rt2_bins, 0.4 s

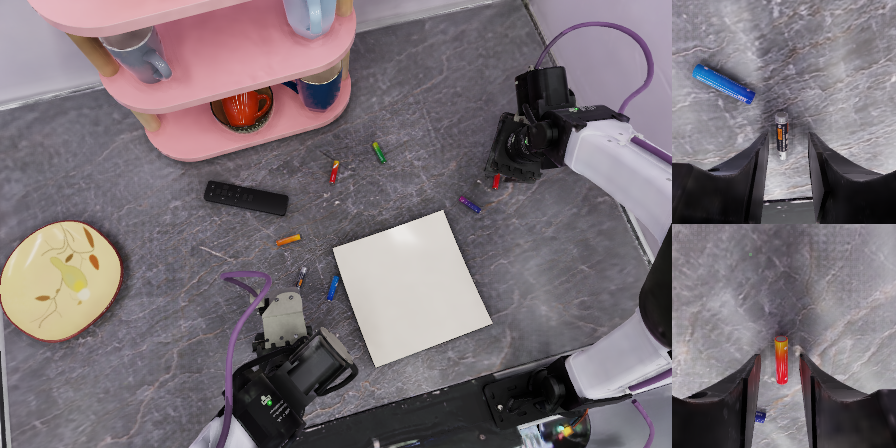R 375 -361 21, 30 -17 -94, -51 -86 -1, 30. L 138 82 20, 33 -5 -94, -11 -99 1, 30. Camera 155 13 746, 27 -8 -96, -26 -97 1

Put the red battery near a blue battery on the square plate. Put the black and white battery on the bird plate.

0 128 128 128 128 129 128 166 127 127 129 127 129 127 165
